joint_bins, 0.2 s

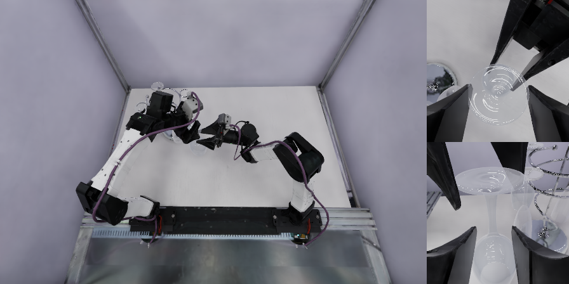R joints 40 109 50 74 -44 9, 288 97 203, 9 98 19, 100 -9 1, 46. L joints -23 75 78 -48 27 24, 287 119 258, 40 -67 -63, -85 -52 1, 70. Camera -168 16 962, 49 3 -87, 1 -100 -3

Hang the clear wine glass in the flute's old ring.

130 129 130 126 130 127 131 128 128 128 128 128 128 158
